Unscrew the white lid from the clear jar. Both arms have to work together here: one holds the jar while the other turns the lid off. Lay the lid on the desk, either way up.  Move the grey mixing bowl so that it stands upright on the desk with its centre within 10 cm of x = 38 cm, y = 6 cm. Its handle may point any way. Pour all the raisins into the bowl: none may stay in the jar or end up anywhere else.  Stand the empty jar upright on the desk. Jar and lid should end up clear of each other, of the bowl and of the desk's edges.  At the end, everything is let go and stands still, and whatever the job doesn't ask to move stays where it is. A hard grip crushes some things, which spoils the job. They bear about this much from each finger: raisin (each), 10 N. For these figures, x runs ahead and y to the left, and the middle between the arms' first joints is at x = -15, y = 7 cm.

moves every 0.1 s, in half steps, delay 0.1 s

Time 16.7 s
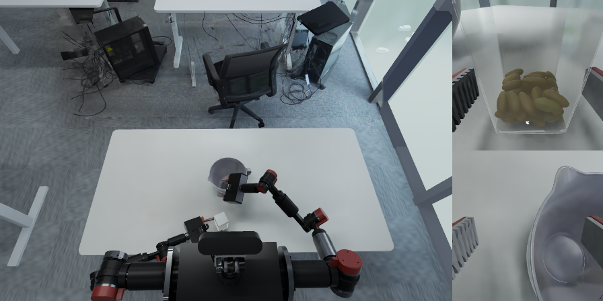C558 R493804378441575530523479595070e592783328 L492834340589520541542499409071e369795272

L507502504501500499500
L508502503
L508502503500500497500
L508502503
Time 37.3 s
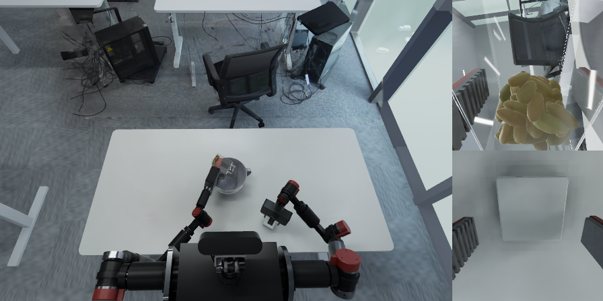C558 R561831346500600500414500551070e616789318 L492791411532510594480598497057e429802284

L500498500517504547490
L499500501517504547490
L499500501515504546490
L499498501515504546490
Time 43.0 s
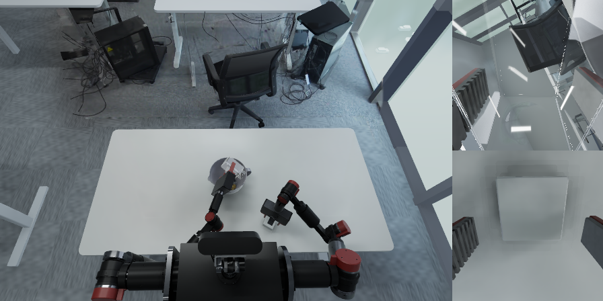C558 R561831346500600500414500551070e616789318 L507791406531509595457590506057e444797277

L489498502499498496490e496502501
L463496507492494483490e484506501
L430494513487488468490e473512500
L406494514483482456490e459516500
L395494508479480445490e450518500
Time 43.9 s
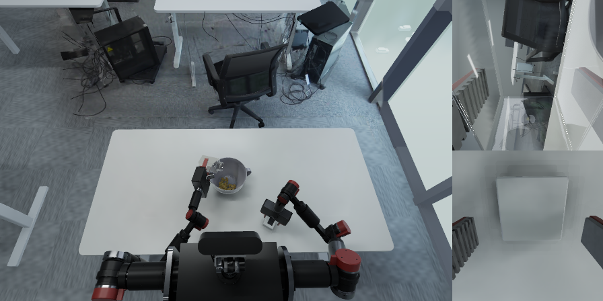C558 R561831346500600500414500551070e616789318 L475788407520517597521595479057e428803277

L457494480482498454490e453508500
L472498482486500467490e463506502
L488498490491500481490e477502502
L496500496496500493490e493500501
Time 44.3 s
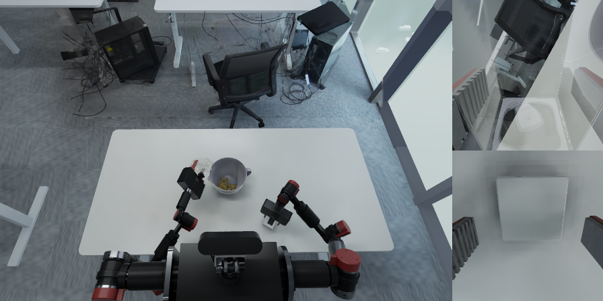C558 R561831346500600500414500551070e616789318 L466787404524522594549581469057e419805277

hold
hold
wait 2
L497502503500498497490e503500497
L490510512499496490490e507500493
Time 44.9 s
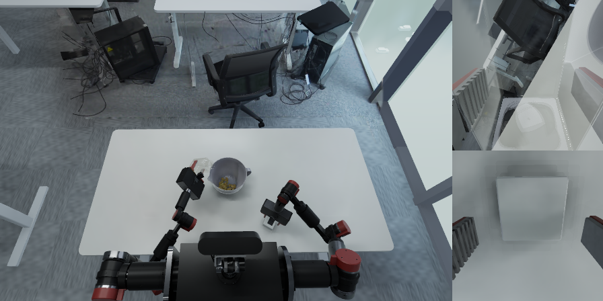C558 R561831346500600500414500551070e616789318 L466787403525522594552579468057e419805277

L479524522496494481490e516498488
L466536529495490472490e523498481
L454548529496486463490e529496476
L442562526494482459490e535494470
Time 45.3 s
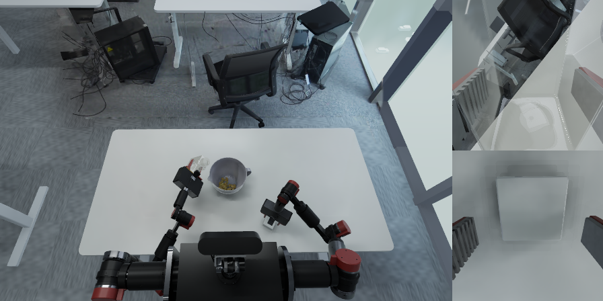C558 R561831346500600500414500551070e616789318 L460793409522520595567568470057e423804274

L433576519492480456490e538492470
L428582507495478453490e539490469
L418590494496476452490e541488467
L419592480496476455490e541486470
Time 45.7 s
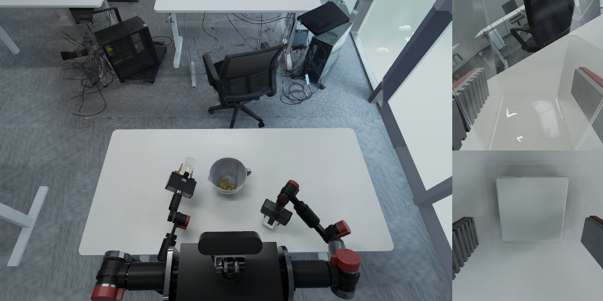C558 R561831346500600500414500551070e616789318 L445809412514517598590539480057e431802268

L423588470496476455490e538486473
L432578462497478462490e533486477
L442566461498480469490e529486481
L457550466499484476490e523488487
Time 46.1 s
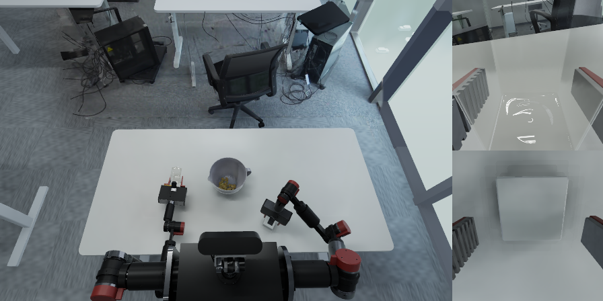C558 R561831346500600500414500551070e616789318 L429827405502517598600508497057e438800262

L477528478500490489490e517492492
L492510491e506498497
hold
hold
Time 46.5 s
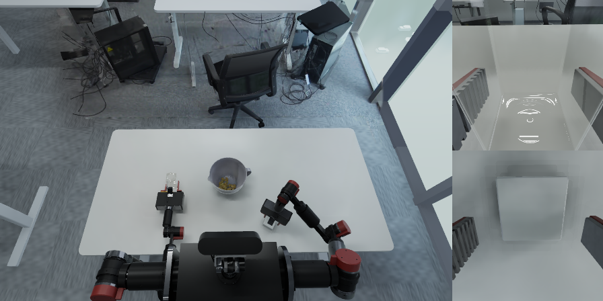C558 R561831346500600500414500551070e616789318 L424833401497517598600500503057e441798261

hold
hold
L500504500
L500508500
L501508501
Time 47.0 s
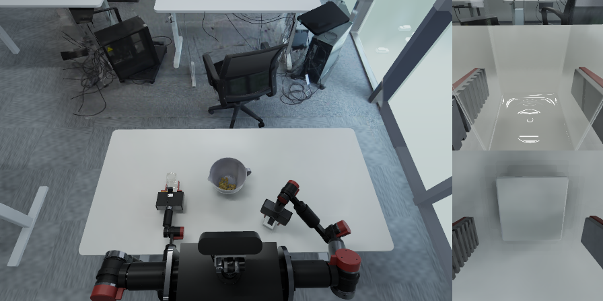C558 R561831346500600500414500551070e616789318 L424833401497517598600500503057e441798261

L500508500
L500508500
L500506500
hold
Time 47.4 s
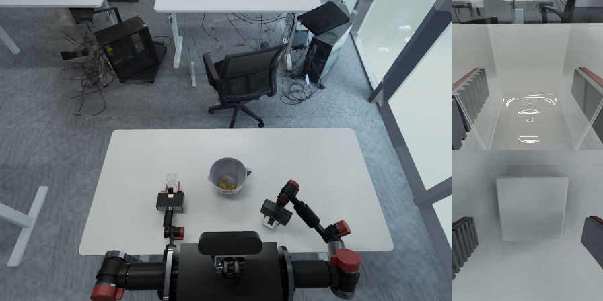C558 R561831346500600500414500551070e616789318 L424835401497517599600500503057e441798261

hold
hold
hold
L500500497500500500514
L500500497500500500514
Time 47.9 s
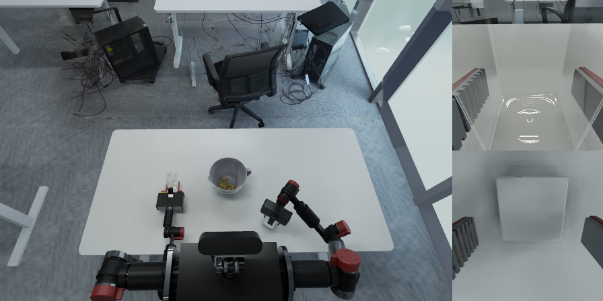C558 R561831346500600500414500551070e616789318 L424835401497517599600500503058e441798261

L500496489500500500510
L501492477
L501494472
L501496475
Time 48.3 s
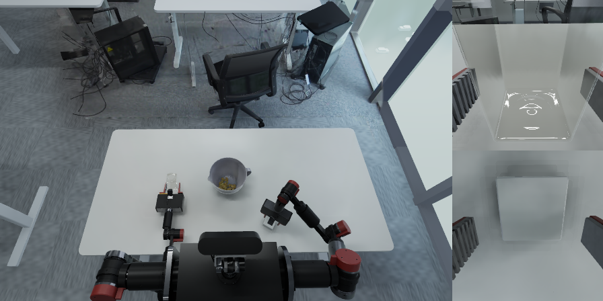C558 R561831346500600500414500551070e616789318 L424834398497517598600500503070e441798258

L499490479
L499486479
L501484477
L502488482
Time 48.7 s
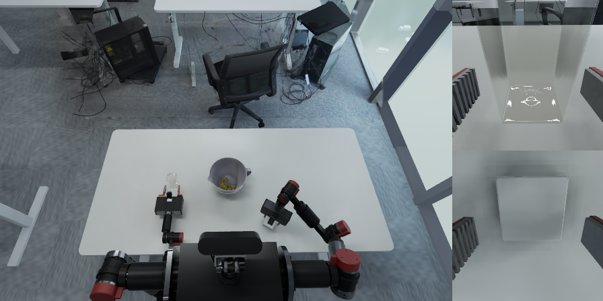C558 R561831346500600500414500551070e616789318 L424831393497517598600500503070e441797253

L501484486
L501478486
L501478486
L500488492
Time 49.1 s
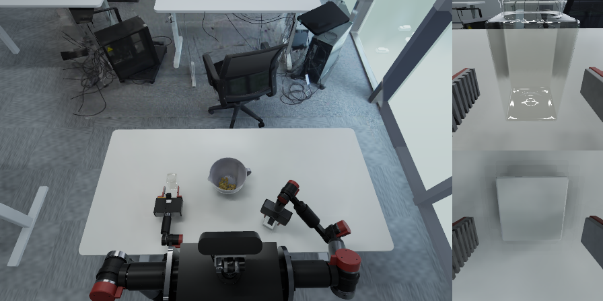C558 R561831346500600500414500551070e616789318 L424827390497517598600500503070e441796249

L500484494
L500474494
L500476494
L502488496
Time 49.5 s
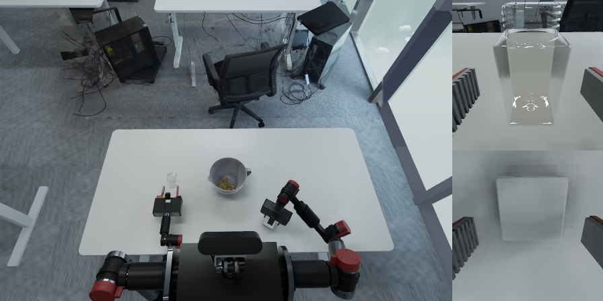C558 R561831346500600500414500551070e616789318 L424823389497517598600500503070e441796247

hold
hold
hold
hold
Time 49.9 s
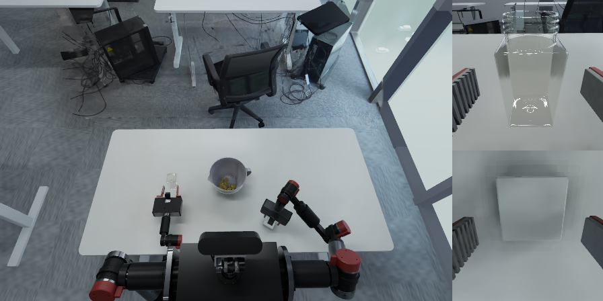C558 R561831346500600500414500551070e616789318 L424822389497517598600500503070e441796246

hold
hold
hold
hold
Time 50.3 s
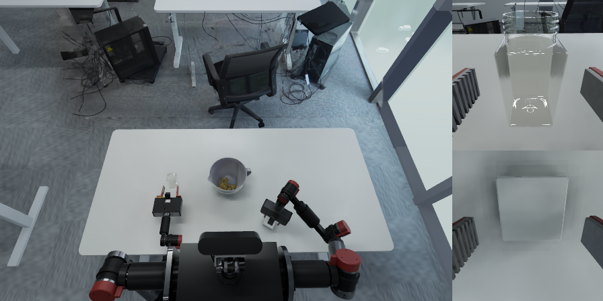C558 R561831346500600500414500551070e616789318 L424822389497517598600500503070e441796246

hold
hold
hold
hold
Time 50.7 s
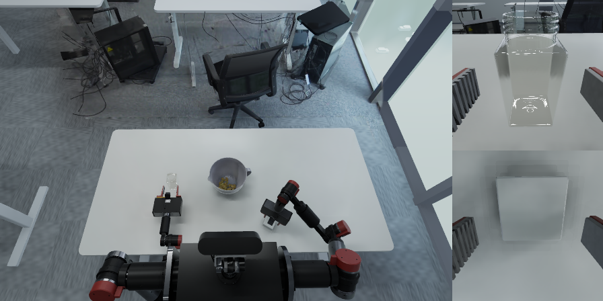C558 R561831346500600500414500551070e616789318 L424822389497517598600500503070e441796246

hold
hold
hold
hold
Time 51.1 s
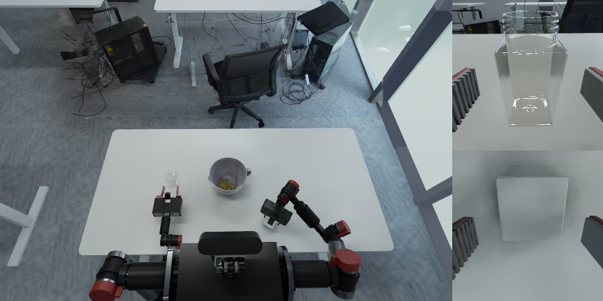C558 R561831346500600500414500551070e616789318 L424822389497517598600500503070e441796246

done
